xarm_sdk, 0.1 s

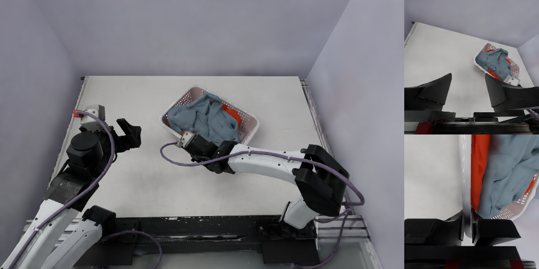R 247 -56 81, 57 11 -81, 73 -52 44, 13. L 262 230 249, 96 -13 -26, -5 -95 31, 88. Camera -124 5 858, 52 -3 -85, -2 -100 2
right.set_servo_cartesian([246.5, -56.0, 81.2, 151.3, -22.3, 66.1])
right.set_gripper_position(122)
left.set_servo_cartesian([262.1, 229.9, 249.3, 129.2, -66.1, 45.6])
left.set_gripper_position(850)

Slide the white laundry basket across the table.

right.set_servo_cartesian([221.6, -47.9, 84.4, 153.5, -21.9, 73.7])
right.set_gripper_position(0)
left.set_servo_cartesian([262.2, 229.9, 249.4, 129.1, -66.2, 45.6])
